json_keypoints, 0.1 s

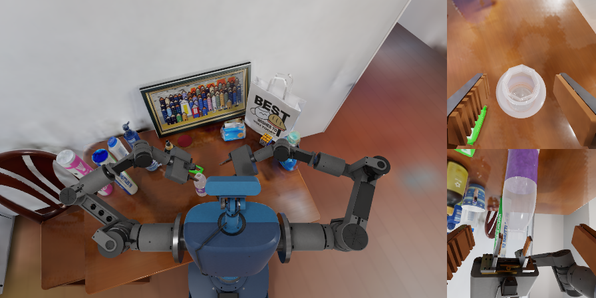R 304 24 231, -14 81 -56, -97 -23 -8, 68. L 290 149 232, -5 -65 -76, -100 8 0, 46. Camera -141 26 1219, 50 0 -87, 0 -100 0
{"right": {"points": [321.0, -73.6, 298.7, 346.3, 34.2, 234.9, 261.0, 14.0, 227.6]}, "left": {"points": [296.0, 226.3, 323.5, 257.1, 151.5, 232.1, 322.4, 146.1, 232.1]}}

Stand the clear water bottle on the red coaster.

{"right": {"points": [321.0, -73.6, 298.6, 346.3, 34.3, 234.9, 260.9, 14.0, 227.5]}, "left": {"points": [295.6, 218.0, 314.2, 256.6, 143.4, 222.5, 322.4, 138.2, 222.5]}}
